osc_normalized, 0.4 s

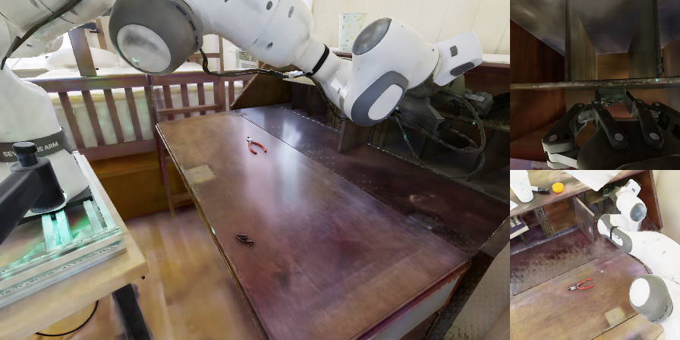R 780 -567 155, 82 -40 -42, 44 90 1, 42. Camera 35 -673 296, 57 67 -47, 76 -65 0

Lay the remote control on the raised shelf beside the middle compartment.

[0.001, 0.003, -0.004, 0.000, 0.000, 0.000, 0.95]
